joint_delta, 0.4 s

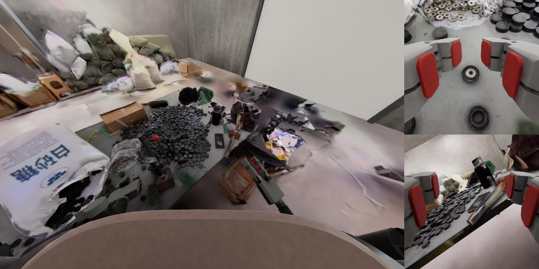R joints -100 88 -132 13 18 93 -155, 456 -307 132, 92 39 10, 38 -76 -53, 106. L joints -63 -66 145 -125 -119 -90 91, 367 494 54, 66 42 -62, 52 -85 -3, 36. Torso joints 94. Base. Camera 76 1 823, 66 1 -75, 0 -100 -1

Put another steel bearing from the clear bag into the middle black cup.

L477479496587534510445499
